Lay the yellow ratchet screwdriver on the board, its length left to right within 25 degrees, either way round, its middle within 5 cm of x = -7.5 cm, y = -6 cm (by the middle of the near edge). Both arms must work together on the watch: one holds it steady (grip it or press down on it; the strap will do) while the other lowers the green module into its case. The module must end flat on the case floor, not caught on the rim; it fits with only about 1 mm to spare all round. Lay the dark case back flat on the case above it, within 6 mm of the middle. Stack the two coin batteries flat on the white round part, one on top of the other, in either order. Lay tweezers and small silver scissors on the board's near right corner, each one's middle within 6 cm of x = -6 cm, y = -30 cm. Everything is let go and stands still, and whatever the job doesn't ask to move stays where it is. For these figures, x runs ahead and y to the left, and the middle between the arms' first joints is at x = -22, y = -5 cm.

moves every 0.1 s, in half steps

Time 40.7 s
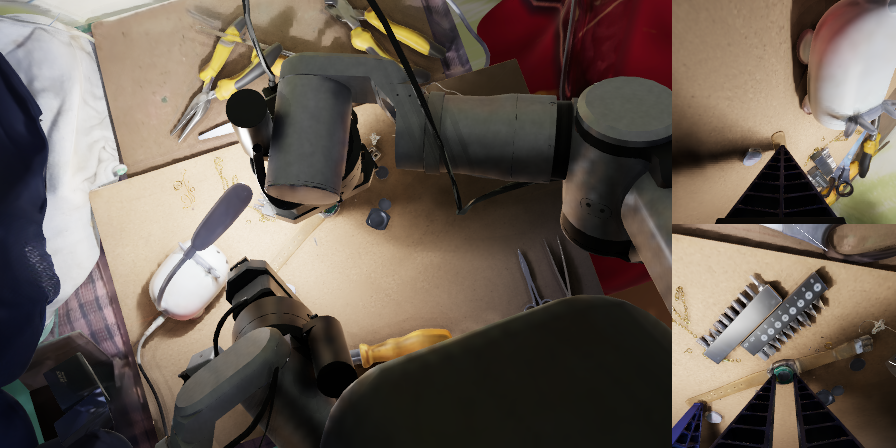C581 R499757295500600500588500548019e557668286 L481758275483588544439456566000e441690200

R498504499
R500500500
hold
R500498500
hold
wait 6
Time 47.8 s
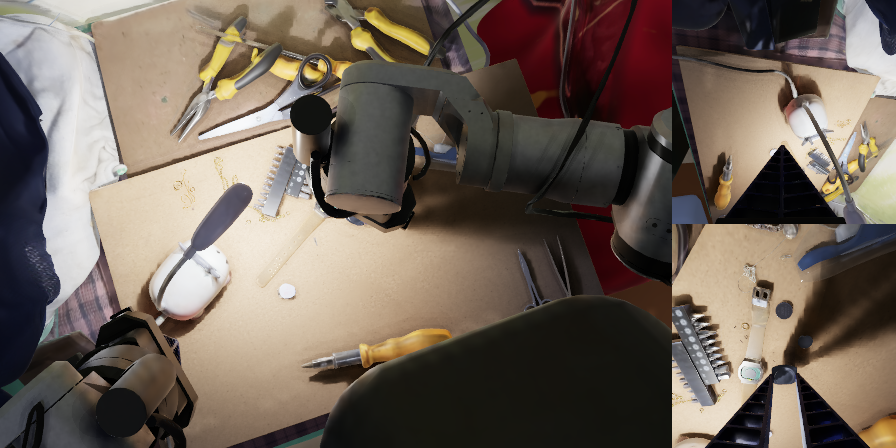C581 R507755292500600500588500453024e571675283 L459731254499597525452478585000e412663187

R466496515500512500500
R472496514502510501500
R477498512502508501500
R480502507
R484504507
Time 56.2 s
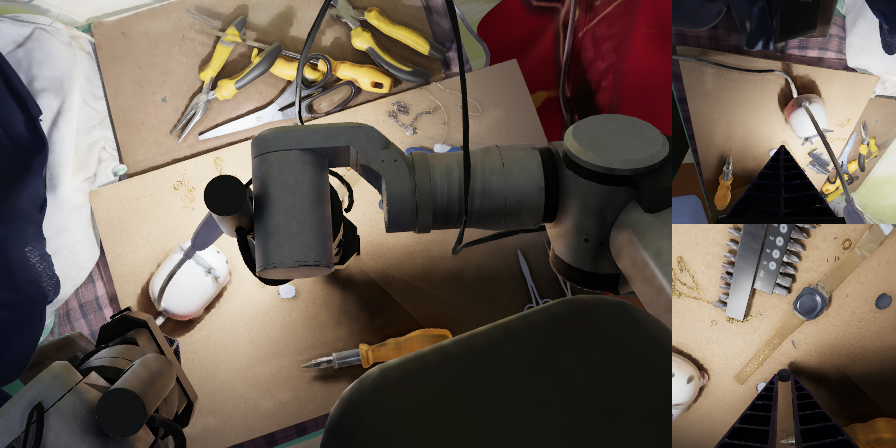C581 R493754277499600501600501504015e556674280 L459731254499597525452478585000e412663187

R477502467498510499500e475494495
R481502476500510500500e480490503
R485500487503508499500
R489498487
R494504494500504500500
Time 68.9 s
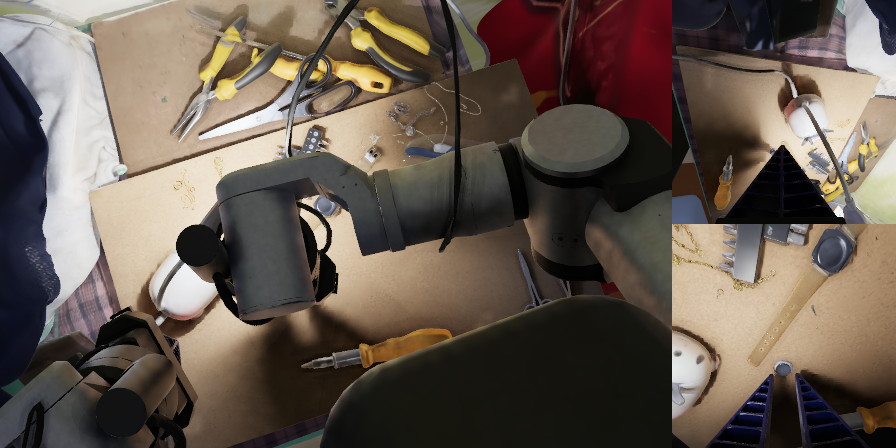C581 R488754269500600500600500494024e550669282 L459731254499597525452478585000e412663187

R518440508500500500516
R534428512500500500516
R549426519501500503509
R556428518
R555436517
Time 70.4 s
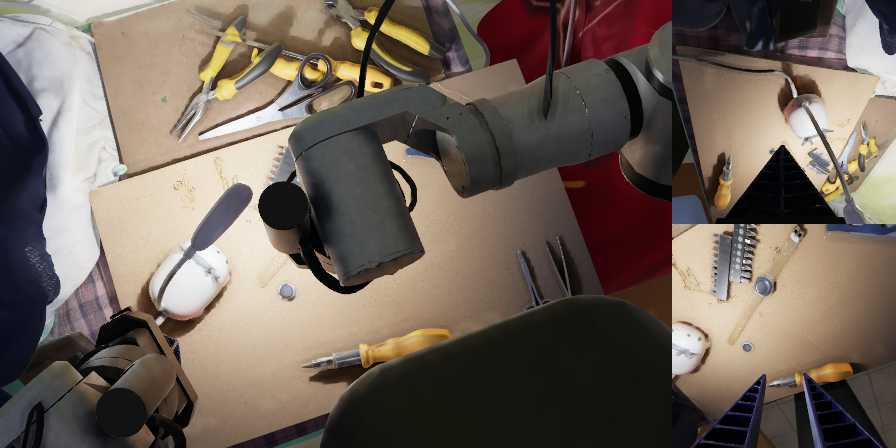C581 R505730274499600500600501494039e567658295 L459731254499597525452478585000e412663187

hold
hold
hold
hold
hold
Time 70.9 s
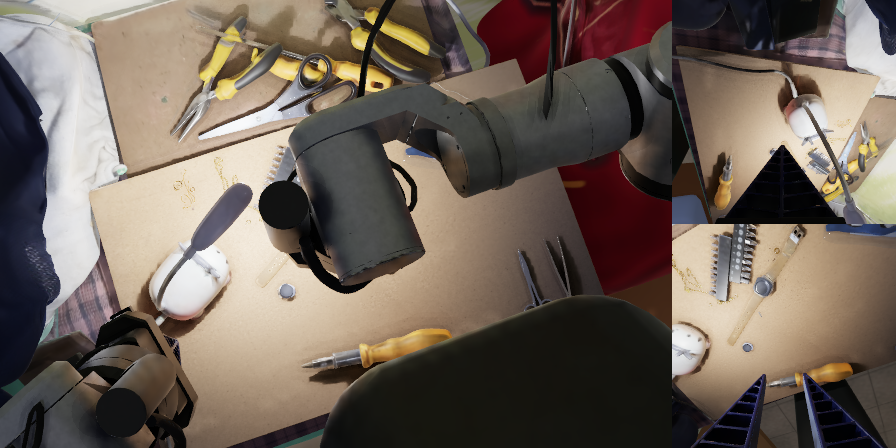C581 R505730274499600500600501494039e567658295 L459731254499597525452478585000e412663187

hold
hold
hold
hold
hold
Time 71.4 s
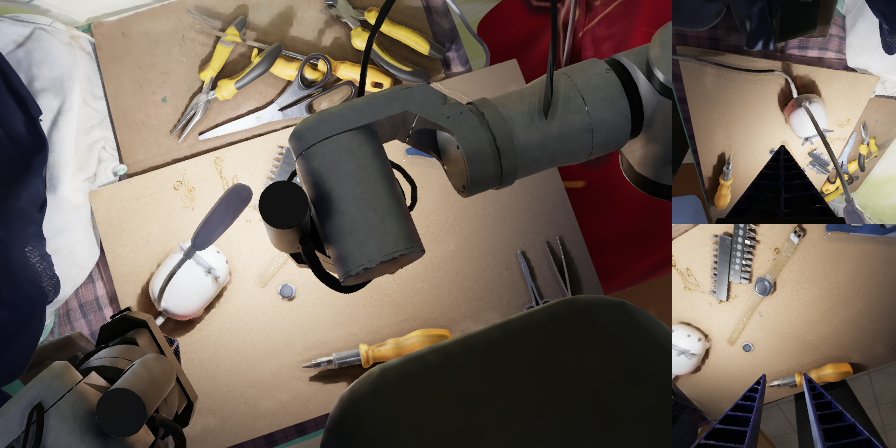C581 R505730274499600500600501494039e567658295 L459731254499597525452478585000e412663187

done
